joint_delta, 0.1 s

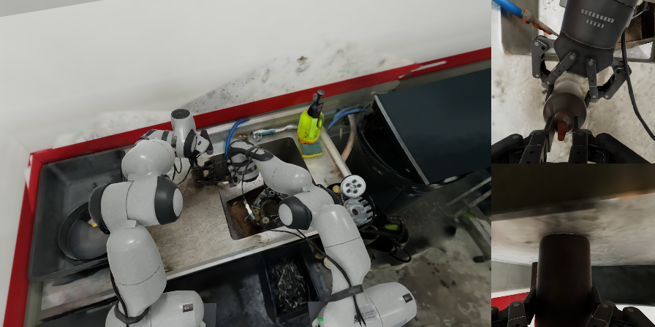R joints 17 73 22 -61 71 134 55, 644 273 66, -4 93 -38, -100 -4 1, 61. L joints 9 28 -10 -105 8 132 64, 643 277 152, -1 0 -100, -94 -33 1, 24. Camera -93 42 1256, 56 0 -83, -2 -100 -1

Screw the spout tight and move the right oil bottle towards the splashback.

R497495501492502500496528 L500499500499499502498476
